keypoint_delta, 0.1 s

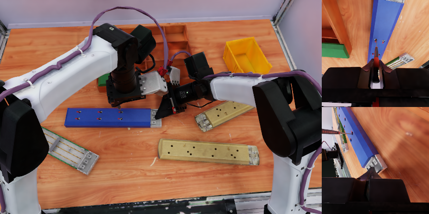R 6 674 325, -84 55 -3, 47 75 46, 0. L -117 590 325, -1 100 4, 17 4 -98, 13. Camera 697, 2 89 46, 100 -2 0

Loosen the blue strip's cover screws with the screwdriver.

R506519495509517501512516500 L497505505516499514500501478
